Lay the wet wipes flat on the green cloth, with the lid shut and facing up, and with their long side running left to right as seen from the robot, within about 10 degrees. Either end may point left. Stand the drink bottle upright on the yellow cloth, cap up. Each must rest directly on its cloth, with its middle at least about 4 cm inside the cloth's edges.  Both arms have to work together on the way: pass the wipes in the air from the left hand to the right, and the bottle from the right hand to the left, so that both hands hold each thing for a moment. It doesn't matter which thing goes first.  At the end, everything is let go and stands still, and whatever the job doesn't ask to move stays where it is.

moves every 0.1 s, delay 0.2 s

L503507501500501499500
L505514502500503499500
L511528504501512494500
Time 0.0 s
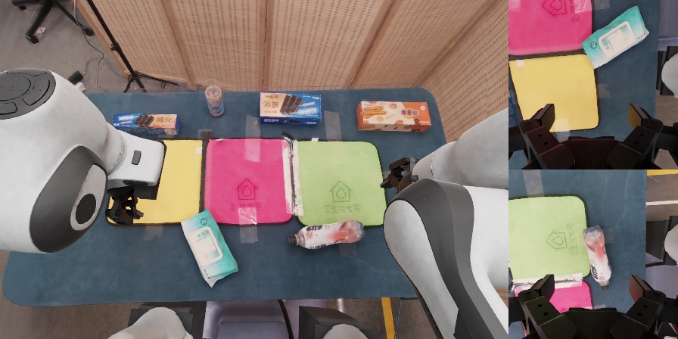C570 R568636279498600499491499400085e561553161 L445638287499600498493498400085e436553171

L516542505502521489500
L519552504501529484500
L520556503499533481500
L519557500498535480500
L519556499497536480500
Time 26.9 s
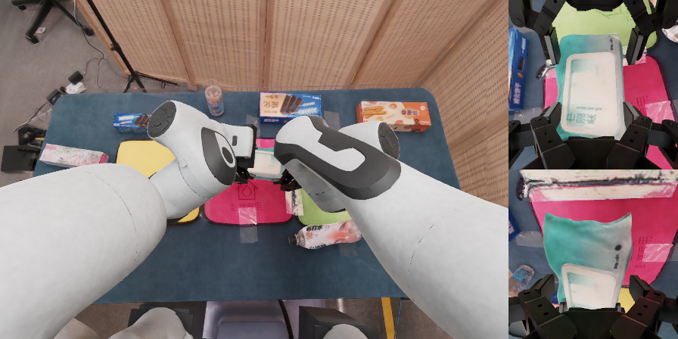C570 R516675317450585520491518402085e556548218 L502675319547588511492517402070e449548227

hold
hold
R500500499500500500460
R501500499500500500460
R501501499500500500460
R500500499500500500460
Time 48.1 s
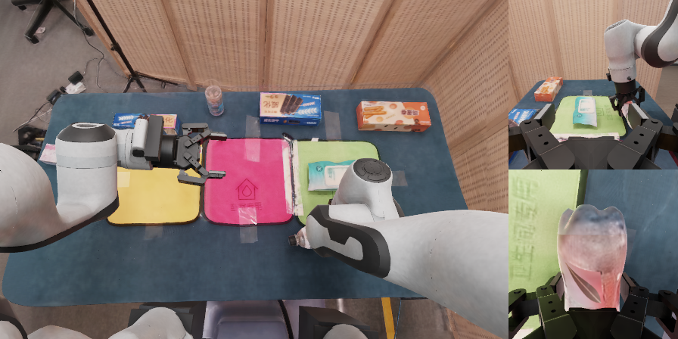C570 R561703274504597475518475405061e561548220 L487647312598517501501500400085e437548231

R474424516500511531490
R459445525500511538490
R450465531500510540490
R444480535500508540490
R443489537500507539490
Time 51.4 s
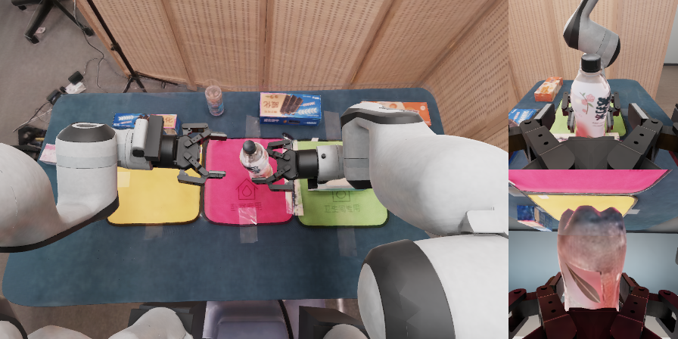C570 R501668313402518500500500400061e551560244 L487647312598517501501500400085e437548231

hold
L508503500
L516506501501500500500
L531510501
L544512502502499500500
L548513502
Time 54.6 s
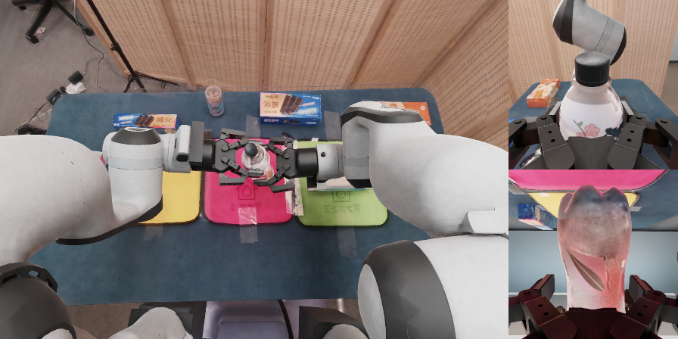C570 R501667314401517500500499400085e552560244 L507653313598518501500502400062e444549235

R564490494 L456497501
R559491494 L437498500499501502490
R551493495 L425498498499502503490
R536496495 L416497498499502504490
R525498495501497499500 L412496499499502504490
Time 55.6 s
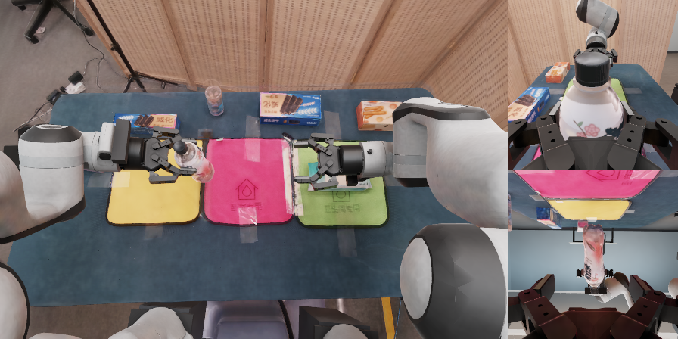C570 R526662314401517502498500400085e561559243 L464653314597525505504503400062e434550236

R507503496 L415514500496505506490
R506503498 L430527499496505505490
R503503499 L443538498496505504490
R501503500 L465544496497505503490
R499503500 L480544495497506501490
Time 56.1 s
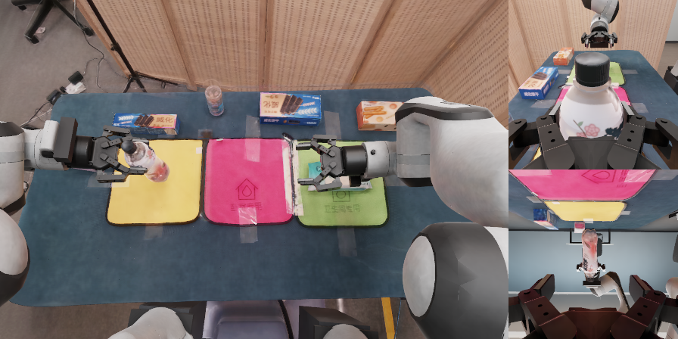C570 R528662313402518500500499400085e561559243 L435657315595532506506502400062e429554244

R499503500 L490534495497506500490
R499502500 L494522497497505499490
L494513499498503499490
L494507500
L493504500
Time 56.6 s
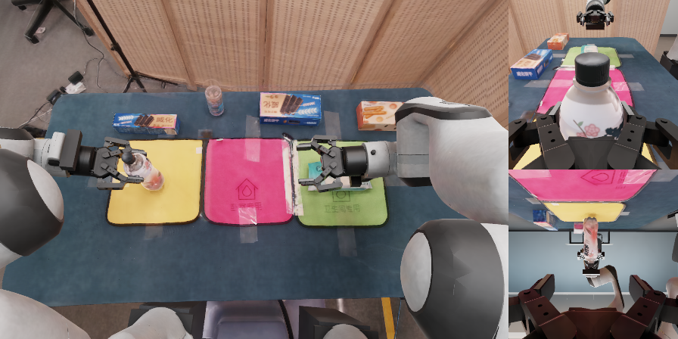C570 R528663313402518500500499400085e561559244 L429671314594535502502500400062e428561256

L493503501
L494501501
L494500501
L495498501
L495498501
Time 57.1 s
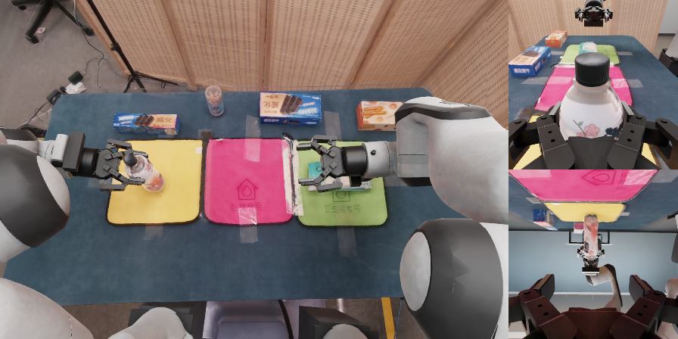C570 R528663313402518500500500400085e561560244 L429674314593536501501499400062e428563258

L495497501
L494497501
L495498500
L496499500
hold
hold
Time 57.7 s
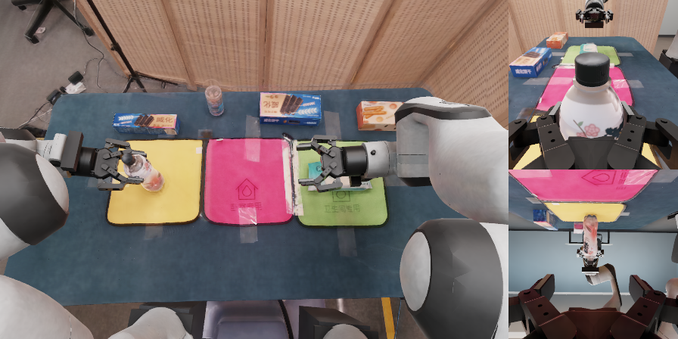C570 R528663313402518499500500400085e561560244 L428673314594534501502500400062e427564259

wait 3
L500499498
L500499498
L500499498
L500499498
L500499498
L500499498
hold
hold
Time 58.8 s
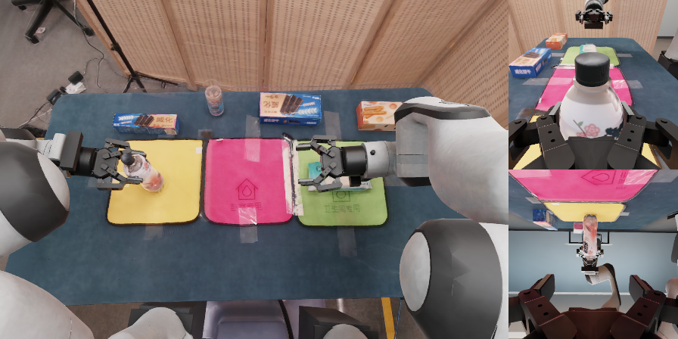C570 R528663313402518499501500400085e561560244 L428674314594534501501499400062e427564260

hold
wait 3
L500498500500500500523
L500498500500500500523
L500498500500500500523
L500498500500500500516
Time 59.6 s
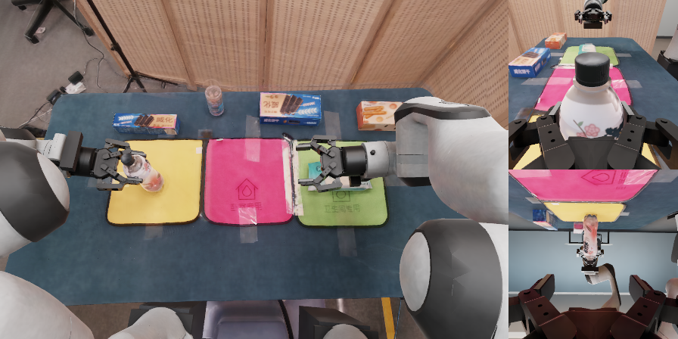C570 R528663313402518499501500400085e561560244 L428674314594534500501499400065e427564259

L493496500500500500508
L487495500
L471487500
L457480502
L447472503
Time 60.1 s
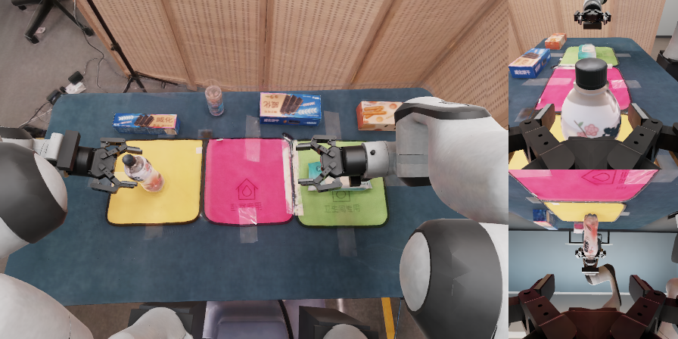C570 R528663313402518499501500400085e561560244 L426672313594534500500499400085e426564259

L443467504
L450469504
L458472504
L472481504
L481488505
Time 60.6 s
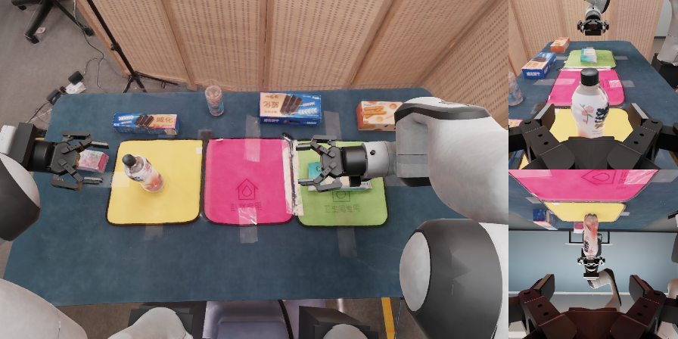C570 R528663313402518500500500400085e561560244 L408660313594534502502500400085e420564257

L490496504
L495502504
L498505503
L498506503
L498506503
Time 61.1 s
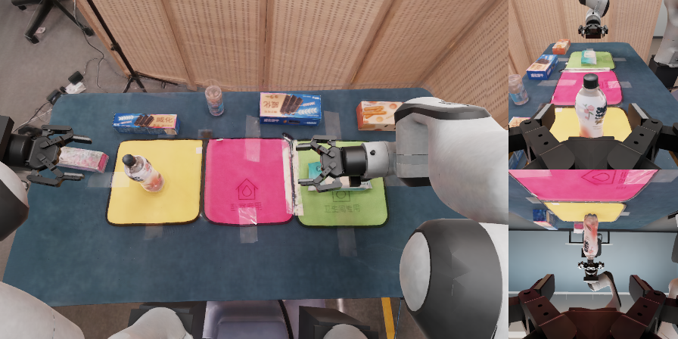C570 R528663313402518500500500400085e561560244 L402655313594534501501500400085e418564256

L498506503
L498505503
L498504503
L499503503
L500501502
hold
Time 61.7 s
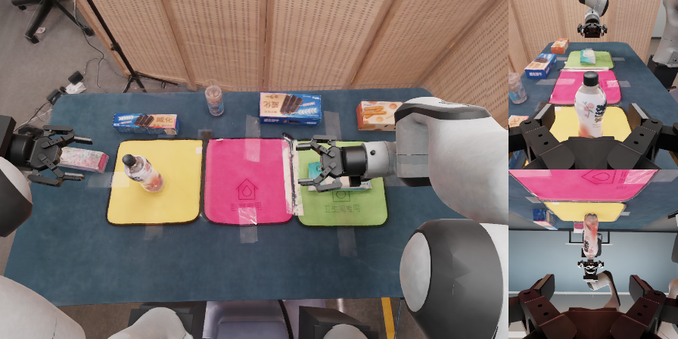C570 R528663313402517500500500400085e561560244 L402656313594534500500499400085e417565257

L500498501
L500498501
hold
hold
L502499501
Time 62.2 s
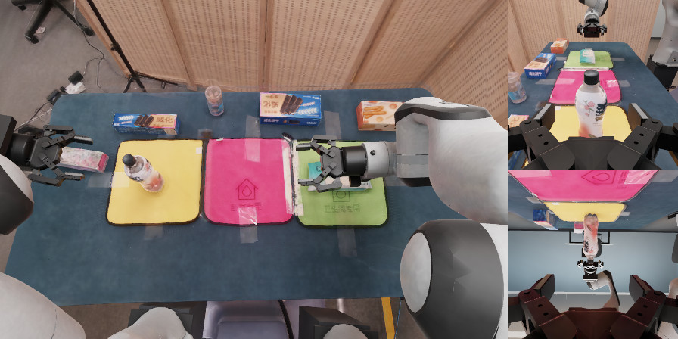C570 R528663313402518500500500400085e561559244 L402656314594534500500499400085e417566258

L502499501
hold
hold
hold
hold
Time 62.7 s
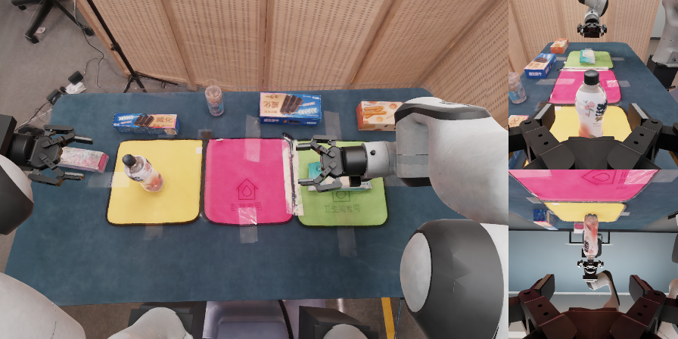C570 R528663313402518500500500400085e561559244 L402656314594534499500499400085e417566258

hold
hold
hold
hold
hold
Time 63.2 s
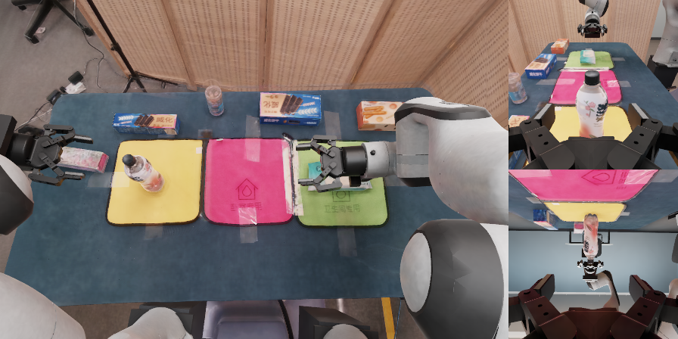C570 R528663313402518500500500400085e561559244 L402656314594534500500499400085e417566258

done
